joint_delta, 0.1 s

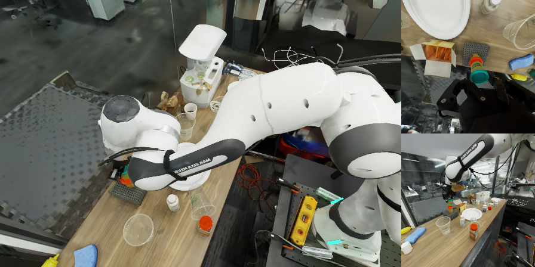R joints 7 34 8 -89 -9 139 6, 750 187 184, 29 6 -96, -21 98 -1, 51. Camera 387 364 835, 23 -52 -82, -91 -41 0

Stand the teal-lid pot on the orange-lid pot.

R500505500501500505499460
